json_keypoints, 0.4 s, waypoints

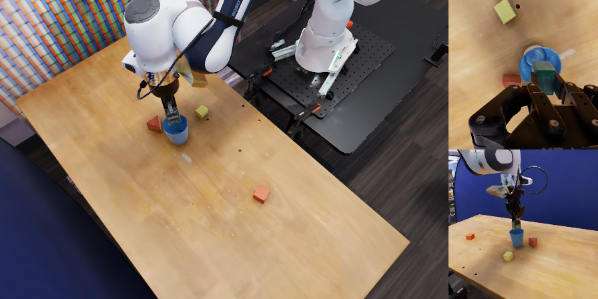R 545 -97 142, 0 0 -100, 42 91 0, 27. Camera 747 368 861, -29 -34 -89, -75 66 -1
{"arm": {"points": [545.4, -97.1, 262.1, 535.5, -118.5, 142.1, 555.3, -75.7, 142.1]}}

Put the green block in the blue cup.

{"arm": {"points": [550.8, -95.0, 241.1, 546.2, -104.8, 121.1, 554.7, -86.5, 121.0]}}
